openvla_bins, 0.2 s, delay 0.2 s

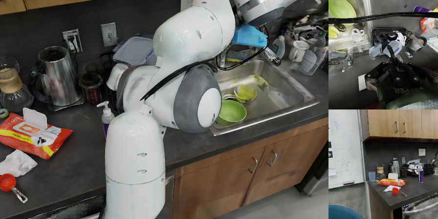R 158 -260 1006, -54 20 81, -83 2 -56, 14. Camera 881, 2 -71 -70

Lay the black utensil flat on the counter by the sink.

123 146 118 137 135 119 0
